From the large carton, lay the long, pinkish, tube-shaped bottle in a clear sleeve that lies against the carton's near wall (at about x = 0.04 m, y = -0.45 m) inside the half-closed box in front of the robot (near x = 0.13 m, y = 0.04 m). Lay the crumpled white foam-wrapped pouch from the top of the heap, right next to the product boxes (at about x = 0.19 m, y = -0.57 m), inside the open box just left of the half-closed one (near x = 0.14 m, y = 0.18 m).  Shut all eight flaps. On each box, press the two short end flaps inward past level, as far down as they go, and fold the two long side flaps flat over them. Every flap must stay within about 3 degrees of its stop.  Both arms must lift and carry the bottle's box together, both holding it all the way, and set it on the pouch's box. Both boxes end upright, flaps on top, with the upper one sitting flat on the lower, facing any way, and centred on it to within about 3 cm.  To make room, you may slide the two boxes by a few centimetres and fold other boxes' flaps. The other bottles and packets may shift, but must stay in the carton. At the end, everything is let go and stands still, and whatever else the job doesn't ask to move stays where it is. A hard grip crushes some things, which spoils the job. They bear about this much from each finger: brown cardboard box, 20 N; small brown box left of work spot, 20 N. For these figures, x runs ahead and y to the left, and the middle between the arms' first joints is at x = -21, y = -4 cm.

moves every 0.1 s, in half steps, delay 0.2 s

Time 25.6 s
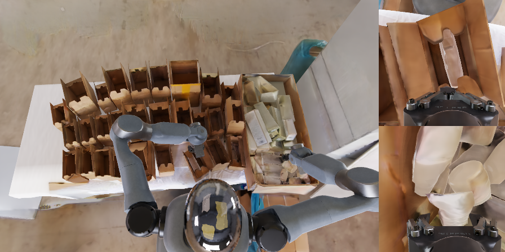C567 R653835340527592529408534479076e647691269 L510837343500600500402500481000e434714330

R500504492 L503482488
R500504492 L507464478
R500504494 L510456465
R500504494 L510458457
R500504492500500500489 L517474439
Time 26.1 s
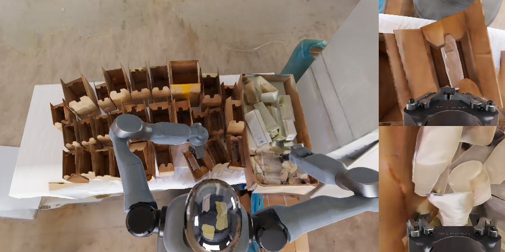C567 R653835340527592529408534479076e647691269 L511832340500600500402500481000e434713330

R500502492500500500489 L525488427
R500502492500500500480 L524498421
R502502496500500500486 L523502425
R502500498500500500491 L514514449
R502500500500500500493 L507524470
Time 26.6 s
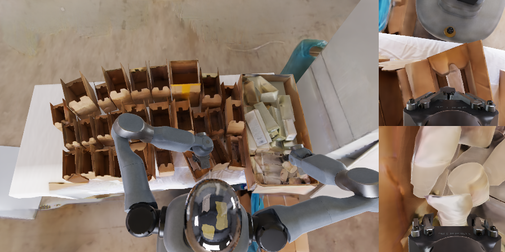C567 R652835339527592529408534479060e647692268 L517829324500600501402501480000e436712331

R502500500500500500494 L499532486
R502500500500500500494 L500534492
R502500500500500500504 L498520496
L496506498
hold
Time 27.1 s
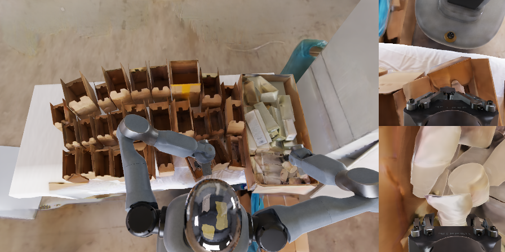C567 R653835339527592529408533479059e647692268 L519836320500600500402500481000e440716331

hold
L498500500
L498502500
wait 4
L498502500
L498504500
L498506500
L500500500
hold
L500498500
L500496500
L500494500
L500496500
hold
hold
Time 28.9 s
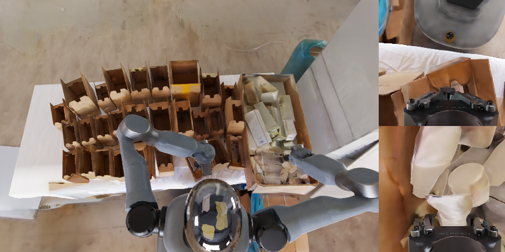C567 R653835339527592529408533479059e647691268 L518836320500600500402500481000e440716331

R500488494 L500472504
R499476486 L498450508
R497464482 L499444528502498496500
R493458484 L500450540502492496500
R487450485 L500454576502482494500
R487444483e493452470 L503456608504476492500
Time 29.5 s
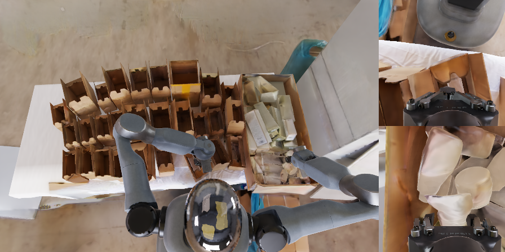C567 R654830334527592528408534479059e648687261 L518826324501600500402501478000e436712331

R483432487e479430483 L506468622506478494500
R484420491 L513480615504484494500
R480426497 L514496593502492496500
R482438499 L516506575
R490464504e478458505 L512508537
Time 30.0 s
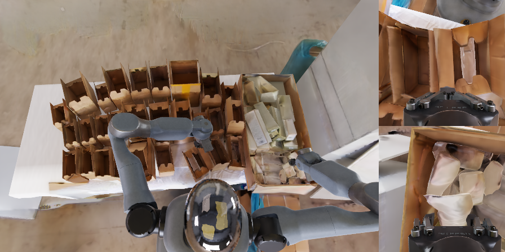C567 R651815327527592527408533479059e645676253 L520819350507600503407508464000e433709330

R496484508e486478511 L505504514
R498492508
R496494508
R496492510
R496492510
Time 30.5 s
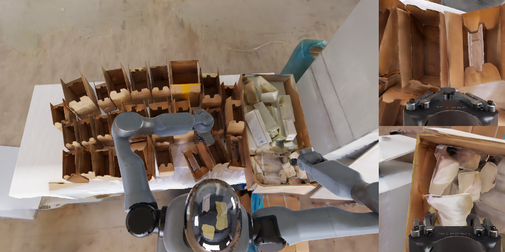C567 R650811326527592528408533479059e642670253 L522820355507600504407508464000e436710330

R496494510
R498496508
R500498504
hold
hold
